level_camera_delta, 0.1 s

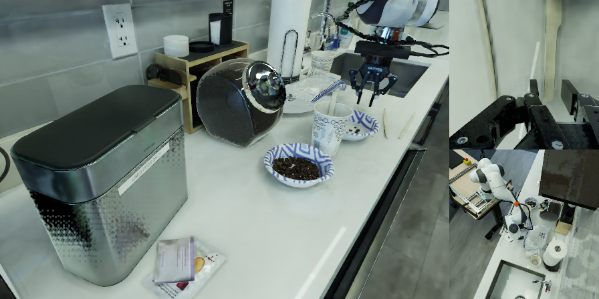R 444 363 846, -7 99 -14, -86 1 52, 32. Camera 401, 0 54 84, 100 -1 0

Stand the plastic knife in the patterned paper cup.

R498519506502501500501
